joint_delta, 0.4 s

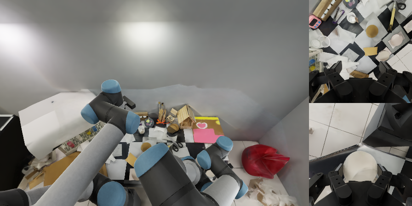R joints -238 -118 161 -127 -97 104, 175 -312 34, -16 2 -99, -31 95 7, 75. L joints -205 -116 117 -90 -91 18, 327 219 301, -3 0 -100, -68 -73 3, 85. Camera -102 21 962, 68 2 -74, 2 -100 -1

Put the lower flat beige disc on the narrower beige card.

R500468483547501500489
